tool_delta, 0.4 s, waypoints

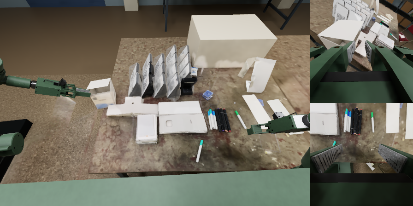R 434 575 266, 1 96 29, 100 -2 3, 85. L -371 607 510, 78 57 25, 47 -29 -83, 26. Base. Head -2 54. Camera 790, -1 81 59, 100 1 0

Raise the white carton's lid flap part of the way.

L516497490500500500499 E500500
